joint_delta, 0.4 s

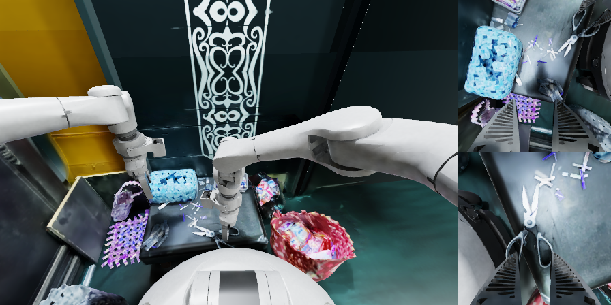R joints 30 -3 -115 -72 79 -63 7, 429 25 265, 0 0 -100, 97 -26 0, 63. L joints -34 60 96 -99 -14 60 -69, 510 325 426, 0 0 -100, -93 -38 0, 73. Base. Camera 45 24 971, 78 0 -62, 0 -100 0

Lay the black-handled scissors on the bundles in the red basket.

R511510466504533527493499 L500500500500500500500499 B500500500
